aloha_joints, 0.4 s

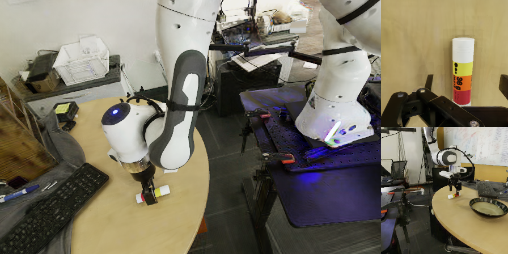R joints 5 46 5 -112 -9 157 5, 585 111 39, -1 1 -100, -18 98 1, 88. Camera 420 459 654, 2 -71 -70, -99 8 -10
[0.079, 0.804, 0.087, -1.949, -0.163, 2.739, 0.094, 1.00]

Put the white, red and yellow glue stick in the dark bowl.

[0.083, 0.872, 0.079, -1.895, -0.177, 2.750, 0.079, 0.96]
